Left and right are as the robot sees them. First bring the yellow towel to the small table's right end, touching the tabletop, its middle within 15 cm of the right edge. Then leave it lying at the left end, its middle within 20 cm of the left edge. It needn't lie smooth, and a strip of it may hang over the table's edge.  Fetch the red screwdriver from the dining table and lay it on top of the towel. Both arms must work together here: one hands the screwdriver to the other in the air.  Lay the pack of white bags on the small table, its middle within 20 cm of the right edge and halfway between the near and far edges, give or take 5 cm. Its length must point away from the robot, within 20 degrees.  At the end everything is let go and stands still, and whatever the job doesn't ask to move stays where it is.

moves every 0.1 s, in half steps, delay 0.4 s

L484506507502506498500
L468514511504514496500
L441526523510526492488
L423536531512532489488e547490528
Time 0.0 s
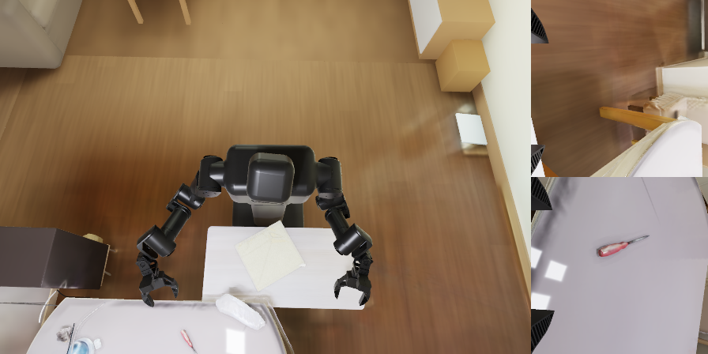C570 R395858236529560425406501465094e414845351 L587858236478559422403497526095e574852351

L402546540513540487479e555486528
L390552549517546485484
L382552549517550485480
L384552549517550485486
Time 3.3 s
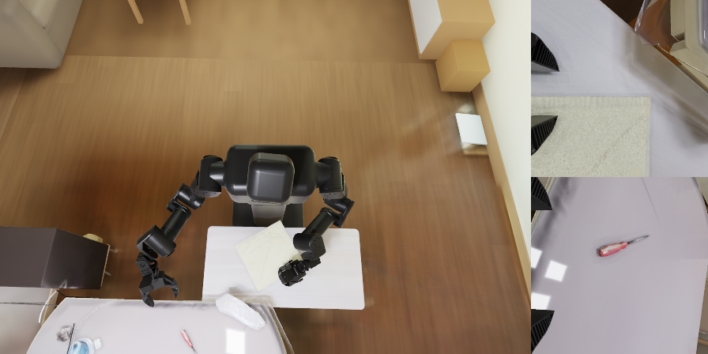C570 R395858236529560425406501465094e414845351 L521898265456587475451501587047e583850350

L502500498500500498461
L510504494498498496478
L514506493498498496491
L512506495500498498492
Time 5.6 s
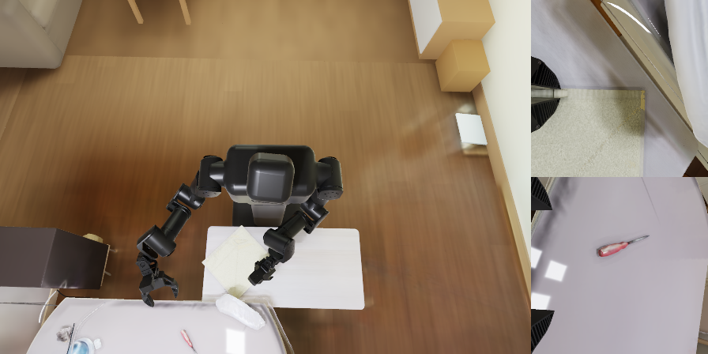C570 R395858236529560425406501465094e414845351 L487896262462585463431501572009e554852343

L470498493496502504492
L449496488494504508492
L439496485492502510492
L449498484494502508492
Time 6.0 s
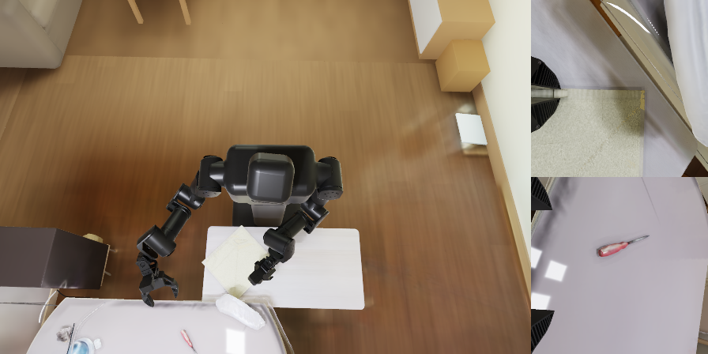C570 R395858236529560425406501465094e414845351 L487896262462585463431501572009e554852342

L461500488494502506492
L480500493
L492500500
hold
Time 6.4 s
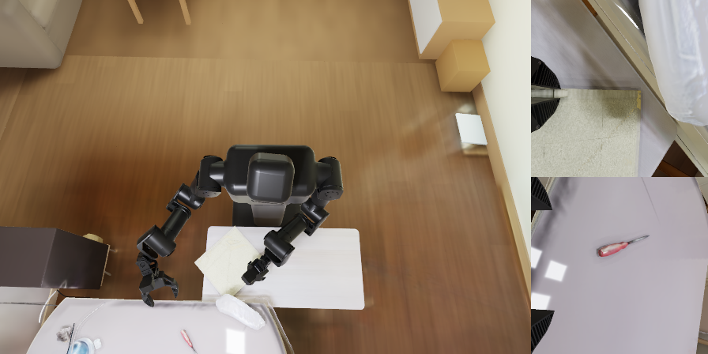C570 R395858236529560425406501465094e414845351 L476896260456581460432500573009e554851340

hold
hold
hold
L520500501
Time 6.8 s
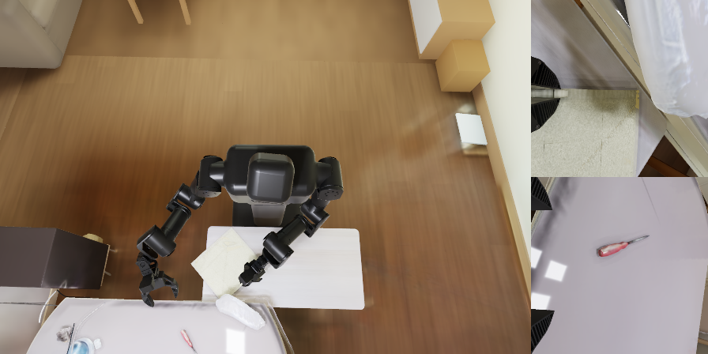C570 R395858236529560425406501465094e414845351 L473895259454579458432500574009e555851339

L542498500
L578498499502498498492
L600498500
L626498499500496500492e605496520
L638498502500494500492e615490527
L648496496498494498492
L640496500500496498492
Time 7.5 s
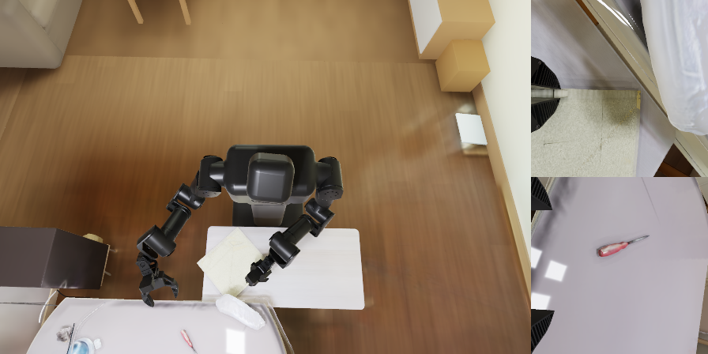C570 R395858236529560425406501465094e414845351 L483895259455579459433500574009e563851340

L642498500500494498492
L642498500
L644500502502494498492
L646500502504494496492
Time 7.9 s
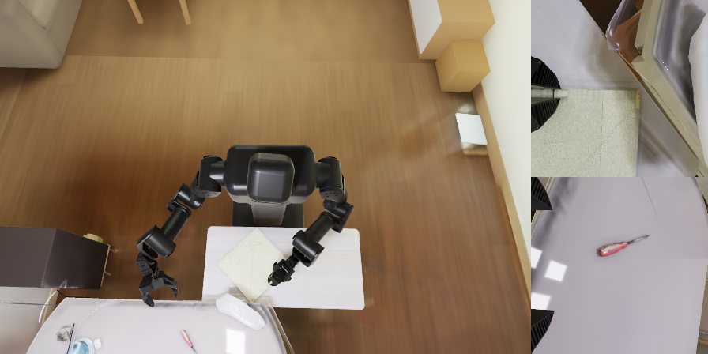C570 R395858236529560425406501465094e414845351 L514895259456580459431499572009e587848346

L644500502504494494492
L646502502506494492492
L644502504508494492492
L646500502508492492492e541458528
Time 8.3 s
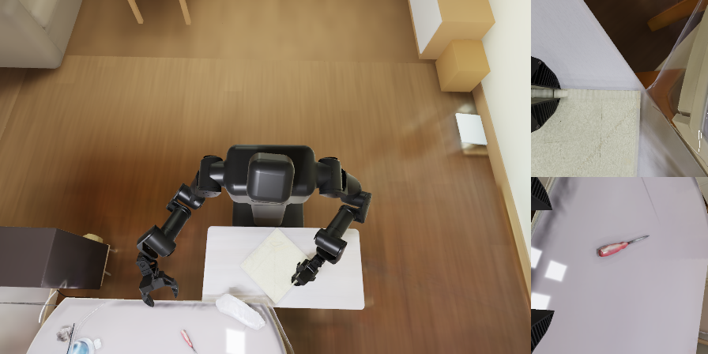C570 R395858236529560425406501465094e414845351 L542895260458581458428499570009e604840354

L644502502506492494492e533462527
L642504502506494494492
L628508503506496494492
L612508503
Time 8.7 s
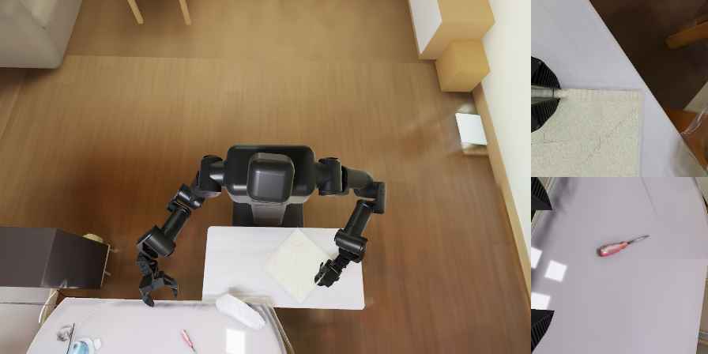C570 R395858236529560425406501465094e414845351 L566895260463584460426499568009e615831359

L582510504
L564510503
L532504503
L518502503e496504504
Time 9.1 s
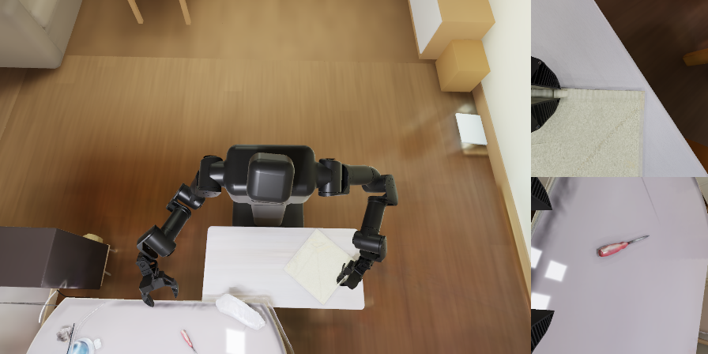C570 R395858236529560425406501465094e414845351 L592895260467586462424500566009e622823363

L506502502e494508504
hold
hold
hold
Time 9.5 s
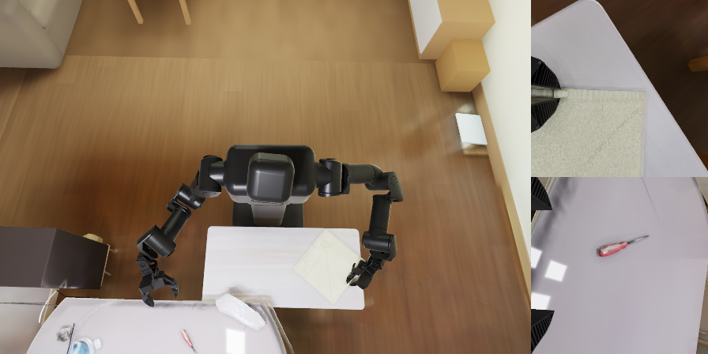C570 R395858236529560425406501465094e414845351 L602896260467587462424500565009e624820364

hold
R506498494502496502495 L502500502500500500524
R511496487506492504495 L502500502500500500524
R519494477510486508487 L500480500494500504524
R523494471512482509488 L496458500490500508512
R530490463516476511477 L488430499483500515513
